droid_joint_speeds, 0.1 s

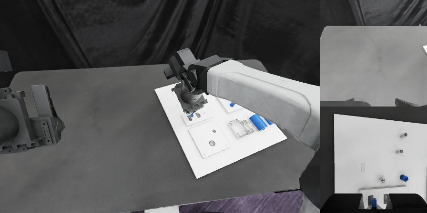R joints 20 121 96 -48 14 4, 419 -140 58, 35 -14 -93, 19 -96 21, 7. L joints 0 71 71 -43 1 1, 330 246 232, 73 -1 -68, -3 -100 -1, 74. Camera 157 40 536, 53 -13 -84, -17 -98 4

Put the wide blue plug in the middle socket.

[-0.01, 0.05, 0.02, -0.01, -0.03, 0.02, 1.00, 0.00, 0.00, 0.00, 0.00, 0.00, 0.00, 0.00]
